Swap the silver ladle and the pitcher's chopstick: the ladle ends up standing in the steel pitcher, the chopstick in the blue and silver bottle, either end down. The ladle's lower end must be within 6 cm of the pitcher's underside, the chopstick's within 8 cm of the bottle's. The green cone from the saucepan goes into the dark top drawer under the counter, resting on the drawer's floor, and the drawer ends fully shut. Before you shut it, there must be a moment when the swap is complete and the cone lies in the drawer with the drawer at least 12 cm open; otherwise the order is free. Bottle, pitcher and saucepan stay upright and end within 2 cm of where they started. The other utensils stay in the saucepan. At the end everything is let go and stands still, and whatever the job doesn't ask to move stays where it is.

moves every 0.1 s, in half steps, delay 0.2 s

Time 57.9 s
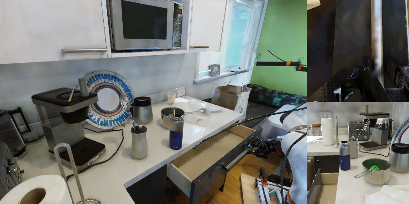C522 R643660433417547531468415543033e679528352

R505498506
R505498506
R504498505
R504498505
R504498505
R529482495
R552466485501500502500
R557446482506492501534
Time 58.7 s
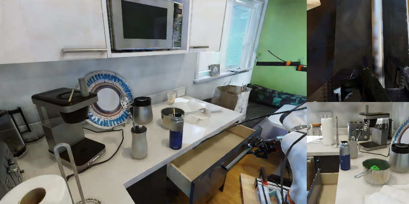C522 R643661433418547531468416544034e679528351

R549430478509484498534
R525412480516470495531
R505400484520460493522
R492392486524452489513
R486390485527448486500
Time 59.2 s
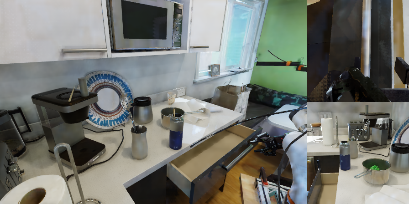C522 R651651432416545531467413537060e677525347

R487390483529448488500
R488392481529448488500
R487396483529448488500
R485398484529448488500
R474404490529446488500
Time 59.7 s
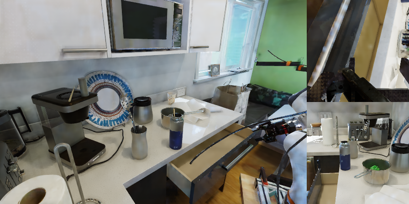C522 R648631433412545515456411511068e669518345

R468410494529446488500
R456418501529446488500
R448426507529446488500
R439438512527450489500
R432450517527452489500
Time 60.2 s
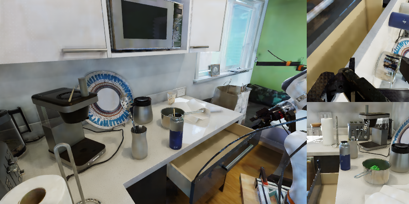C522 R641614436413549498452414482068e661514346

R441464515521458491500
R438474518520460493500
R436480522518462494500
R428484528518462494500
R447490523514470495500
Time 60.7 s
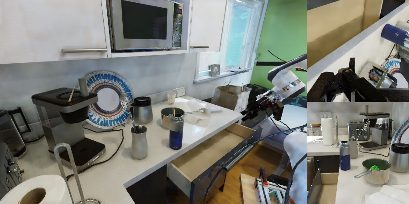C522 R628606441418555487454421459068e656512348

R445494530515472496500
R443494534516472498500
R431492541518468497500
R444494533514472499500
R440494536514472499500
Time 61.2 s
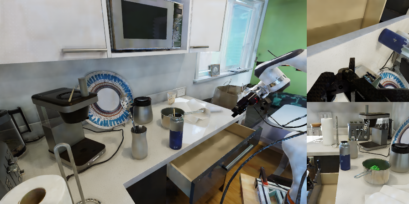C522 R616603447423560479458428445068e655513352

R436494539514472499500
R429492545516470498500
R441494535512474499500
R438494538510474497500
R435494543512474496500
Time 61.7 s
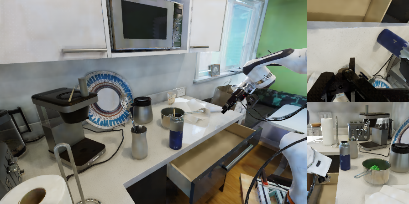C522 R603601453428564474466434432068e657517358

R427492549515472496500
R439494539510476497500
R436496542510476497500
R436496544512474496500
R426496552514472495500
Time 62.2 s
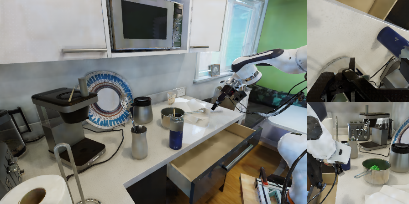C522 R592599459433568470474441424068e658520366

R442500542510476497500
R437500543509476495500
R437500546511474494500
R428498551512470493500
R442498540508476494500
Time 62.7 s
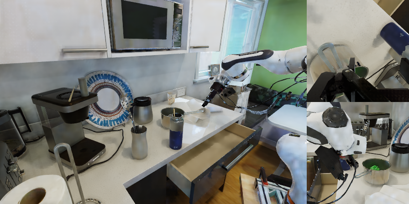C522 R578597467439572468484449415068e655526376

R439498539508474494500
R439498542511472494500
R431496548512470493500
R442498540511474494500
R438498540511474494500
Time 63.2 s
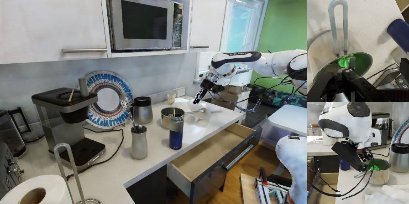C522 R567595473444576467494456410068e650533385

R436496544512472493500
R428494551514468492500
R417502549517464492500
R410514547520464493500
R431516535514470495500
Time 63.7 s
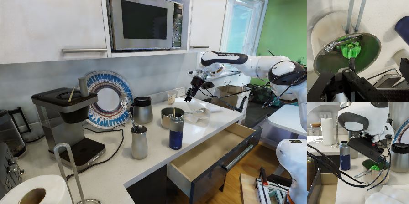C522 R553594481452581466506464407068e636542396

R437534523514472495500
R447542516515472496500e411558518
R457540510513476497500
R464540502512478496500
R470534500512480496500
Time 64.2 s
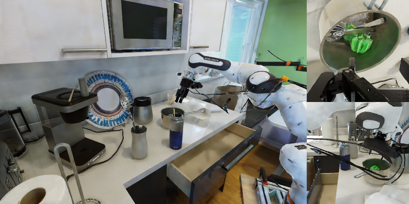C522 R539599485460585466520471406068e619553402

R474530500512482496500
R476526501515484496500
R478522501515484496500
R482520499512484496500
R483518498511486494500
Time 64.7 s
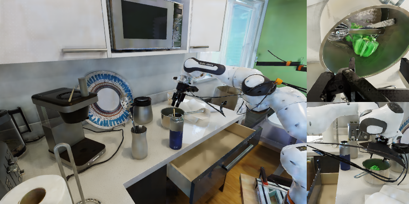C522 R534606485462586465526474407068e615557403

R483518498511486494500
R483518498512488496500
R483518498512486496500
R489514499511488494500
R494508499509488495500
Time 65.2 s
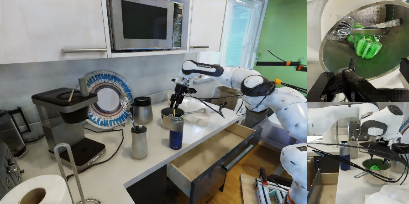C522 R532609484464587466529476407068e614558403

R496504501509490495500
R496504501509490495500
R496502501509492495500
R496502501509492495500
R496500501506492495500
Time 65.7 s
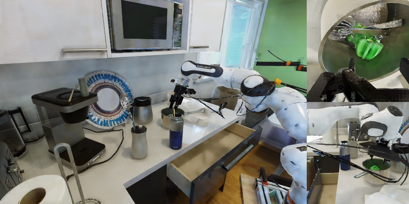C522 R531610484464587466531477408068e614558403

R500498500506494495500
R501496502505498496500e495494496
R504492502
R507494502
R506498501
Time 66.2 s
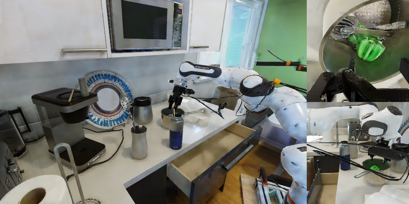C522 R530611484467589468534479408068e613557403

hold
R500502497
R500502497
hold
hold
hold
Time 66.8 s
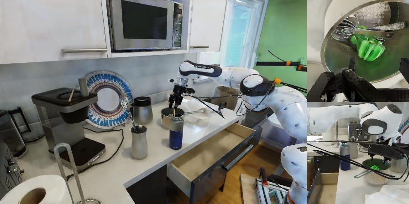C522 R531611484468589469533480408068e613557403

hold
R498498497
R498498497
R491516489499496506500
R488534481500492510500
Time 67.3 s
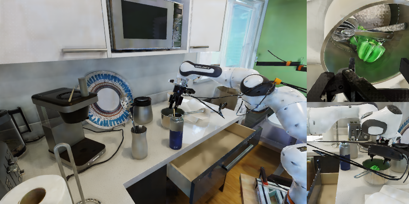C522 R531611484468589469533480408068e614556403

R485548477500492510500
R485554474500490510500
R482552473499492508500
R479548473499494508500
R476546475498496507500
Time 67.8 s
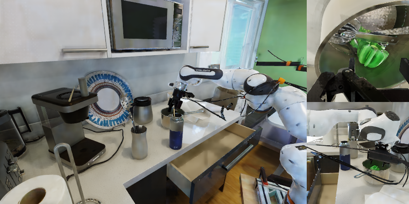C522 R529618482466589469536482409068e618556403

R475544477498496507500
R475542481498498504500
R476540485
R480536490
R486528495
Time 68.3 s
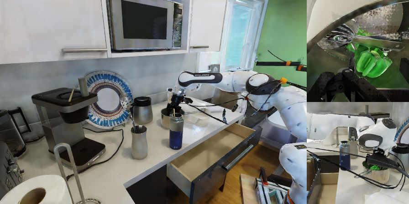C522 R525626478465588468539482409068e621556404

R490526500
R493526500
R491526502
R490528500
R490530500
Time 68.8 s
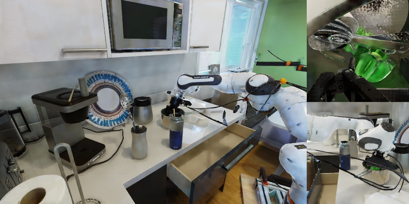C522 R523630476464588467539482410068e621557404

R491526502
R492522503
R495516506
R496514508
R496514508
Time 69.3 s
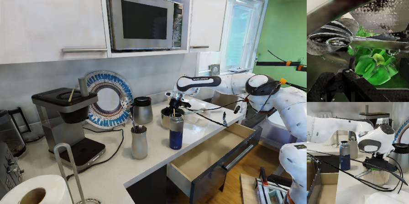C522 R522632475464587467540482410068e621557404

R496512508
R495508506
R496504505
R496502505
R496502505
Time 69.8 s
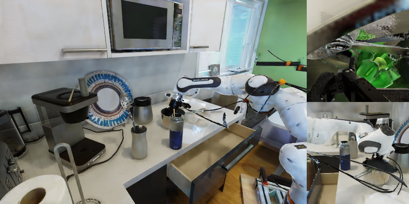C522 R522634475464587467539482410068e621558404

R496502505
R498502504
hold
hold
hold
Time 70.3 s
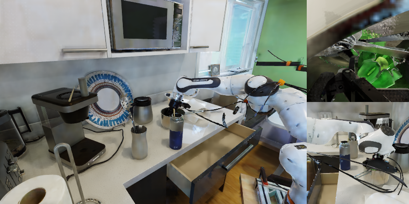C522 R521634476464587468538482409068e621559405

hold
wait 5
R503500498500498500460
R502500499500498500460
R502500499500498500460
R500500497500498500460
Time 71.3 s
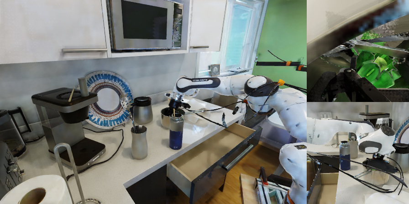C522 R521634476464587468538482409065e620559405

R500500497500498500460
R499500498500500500460
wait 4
R504476502
R506454505
R512432509
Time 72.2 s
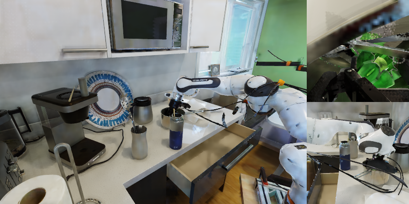C522 R522634476464587467539482410064e620559405

R513412510
R512402509
R512398506501502502490
R515392503500510500490
R520386500500516500490
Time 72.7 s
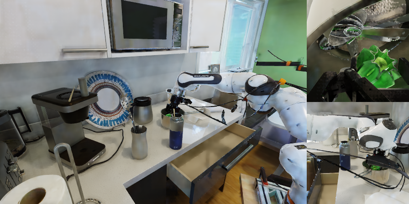C522 R524627477465588467539482410064e620557404

R534384494500524497490
R546384487499528496490
R566404477500530493490e575418457
R577426466498532491490
R590458456498530491490
